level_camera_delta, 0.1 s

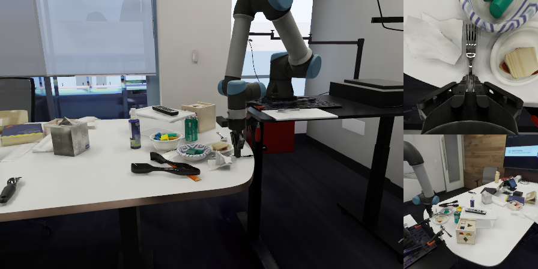R 150 451 1233, 4 100 0, -21 0 98, 12. Camera 478, 0 29 96, 100 1 0

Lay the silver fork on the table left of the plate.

R500500500500500500511
